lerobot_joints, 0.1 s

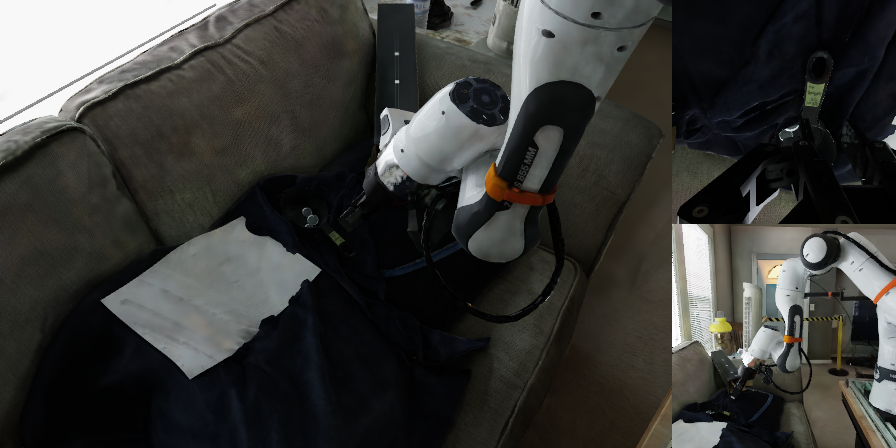R joints -7 43 -8 -127 -43 203 27, 608 -49 171, 48 7 -87, -10 99 2, 29. Camera 213 398 818, 46 -48 -74, -72 -69 0
{"j1.pos": -7.2, "j2.pos": 42.7, "j3.pos": -8.0, "j4.pos": -126.7, "j5.pos": -43.1, "j6.pos": 202.8, "j7.pos": 26.9, "grip.pos": 32}

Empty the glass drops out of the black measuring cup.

{"j1.pos": -7.3, "j2.pos": 44.3, "j3.pos": -7.7, "j4.pos": -125.3, "j5.pos": -42.7, "j6.pos": 203.0, "j7.pos": 27.3, "grip.pos": 33}
